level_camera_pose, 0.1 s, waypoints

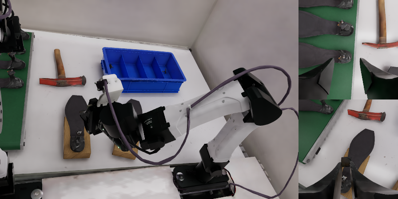R -13 551 443, -62 29 73, 78 9 62, 15. L -275 529 606, -13 67 73, 94 -15 31, 46. Camera 715, 22 69 69, 95 -30 0
R497638361438529573578509562015 L431632401487567573594485531046

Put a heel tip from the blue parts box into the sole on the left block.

R496642356442522579582510557000
